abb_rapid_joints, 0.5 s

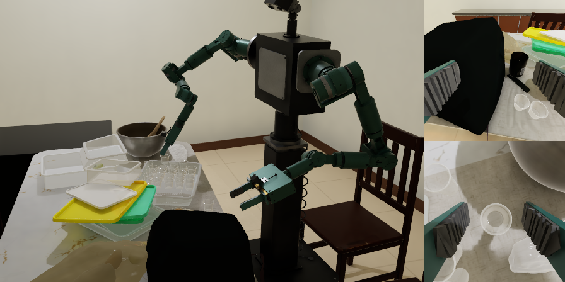R joints -53 48 20 -114 20 96 105, 397 -386 72, 45 -22 -87, -43 -90 0, 58. L joints 116 98 -90 -122 27 27 -23, 366 460 205, 94 -1 -34, -1 -100 0, 80. Camera 902 1676 888, -32 -88 -34, -94 34 0
T_ROB_R: MoveAbsJ [-52.8,48.1,20.2,-114.0,20.1,96.0,105.1], vmax, fine, tool0;
T_ROB_R: g_MoveTo 58.3;
T_ROB_L: MoveAbsJ [115.9,98.0,-90.3,-121.7,27.3,27.5,-22.9], vmax, fine, tool0;
T_ROB_L: g_MoveTo 79.9;

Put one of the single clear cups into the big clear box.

T_ROB_R: MoveAbsJ [-54.6,48.9,19.5,-110.8,18.0,92.7,104.8], vmax, fine, tool0;
T_ROB_R: g_MoveTo 57.8;
T_ROB_L: MoveAbsJ [115.7,97.7,-90.3,-122.1,27.2,28.1,-23.0], vmax, fine, tool0;
